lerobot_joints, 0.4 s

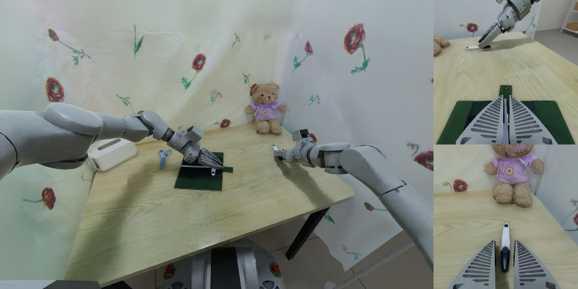R joints -66 -38 -7 -108 48 -51 -12, 511 -282 25, 77 12 -62, 15 -99 0, 39. L joints -6 24 126 -37 -76 -25 -65, 424 10 29, -7 -79 -62, -100 9 0, 8. Base. Camera -112 24 578, 78 -1 -63, -1 -100 -1
{"right_j1.pos": -65.9, "right_j2.pos": -38.3, "right_j3.pos": -6.8, "right_j4.pos": -107.5, "right_j5.pos": 47.5, "right_j6.pos": -51.3, "right_j7.pos": -12.0, "right_grip.pos": 32, "left_j1.pos": -6.0, "left_j2.pos": 24.0, "left_j3.pos": 126.3, "left_j4.pos": -36.6, "left_j5.pos": -75.7, "left_j6.pos": -25.0, "left_j7.pos": -64.9, "left_grip.pos": 7, "forward.pos": 0.0, "left.pos": 0.0, "turn_left.pos": 0.0}

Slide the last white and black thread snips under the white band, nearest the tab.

{"right_j1.pos": -65.4, "right_j2.pos": -38.4, "right_j3.pos": -7.8, "right_j4.pos": -106.1, "right_j5.pos": 46.7, "right_j6.pos": -49.9, "right_j7.pos": -11.2, "right_grip.pos": 33, "left_j1.pos": -6.0, "left_j2.pos": 24.0, "left_j3.pos": 126.3, "left_j4.pos": -36.6, "left_j5.pos": -75.7, "left_j6.pos": -25.0, "left_j7.pos": -64.9, "left_grip.pos": 0, "forward.pos": 0.1, "left.pos": -0.2, "turn_left.pos": 0.0}
